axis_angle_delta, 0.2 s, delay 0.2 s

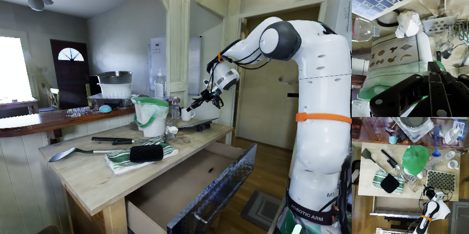R 639 -168 177, 60 50 -63, -63 78 2, 0. Camera -3 635 403, 66 -71 -26, -73 -68 0

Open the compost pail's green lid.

position: 6.6 0.9 -0.3; rotation: 0.29 -0.49 0.82 6.4; gripper: 0.1
